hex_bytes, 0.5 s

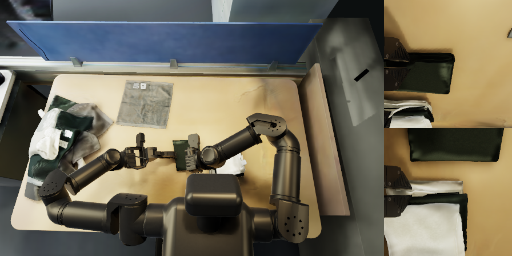R 99 1131 220, 36 93 4, 93 -36 10, 9. L -96 1164 290, 77 63 13, 63 -78 8, 9. Camera 1200, 0 93 36, 100 0 0

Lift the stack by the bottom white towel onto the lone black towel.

8008167D180B7FD7FEFFF6139689CF6F37EC7FBFFF
